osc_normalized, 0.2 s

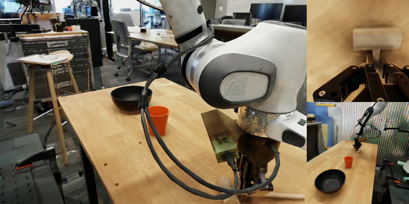R 539 -238 13, 0 0 -100, 58 82 0, 11. Camera 184 -417 380, 50 77 -40, 84 -54 0

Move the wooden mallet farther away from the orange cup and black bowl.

[-0.004, 0.005, 0.021, 0.000, 0.000, 0.000, -0.21]
